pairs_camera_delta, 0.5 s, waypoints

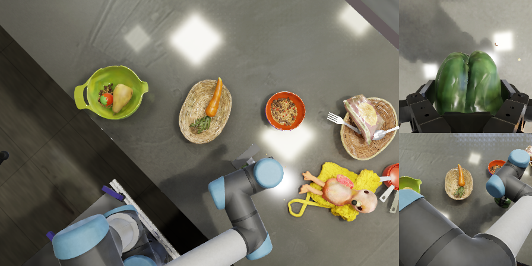R 175 134 1269, 0 12 99, 76 -64 8, 70. Camera 1367, 0 -12 -99

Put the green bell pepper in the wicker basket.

position x=-94 y=-153 z=-9 rotation rx=-0.1 ry=+3.8 rz=+31.5 grip=-40
